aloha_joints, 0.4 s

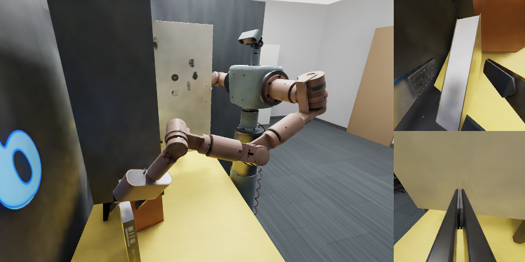R joints -77 45 70 -73 124 96 -105, 316 -268 231, -17 96 -21, 98 18 -1, 0. L joints 22 83 -71 -42 -42 74 69, 722 348 256, 48 -40 -78, -87 -31 -38, 80. Camera 675 925 722, -33 -88 -34, -94 35 0
[0.381, 1.446, -1.235, -0.730, -0.733, 1.295, 1.209, 0.98, -1.348, 0.784, 1.217, -1.266, 2.161, 1.674, -1.832, 0.00]

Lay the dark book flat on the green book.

[0.381, 1.448, -1.241, -0.707, -0.753, 1.307, 1.242, 0.88, -1.348, 0.784, 1.217, -1.266, 2.161, 1.674, -1.832, 0.00]
